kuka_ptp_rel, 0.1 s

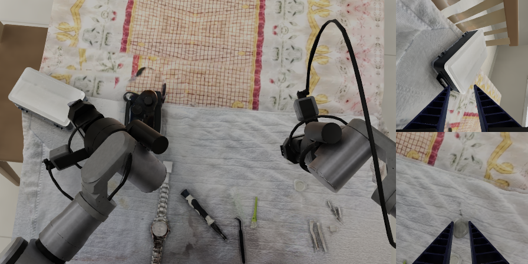R joints -56 -57 63 -92 -58 56 -57, 457 -211 47, 37 13 -92, 34 -94 0, 27. L joints -29 18 -27 -91 -28 94 -75, 469 301 85, 45 65 -61, 49 39 78, 42. Camera 147 -8 1104, 29 3 -96, 10 -100 0

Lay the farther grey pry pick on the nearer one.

R: PTP_REL {A1 1.85, A2 -1.62, A3 -0.39, A4 -4.45, A5 2.63, A6 1.43, A7 4.96}
R: GRIP(22.3)
L: GRIP(42.2)
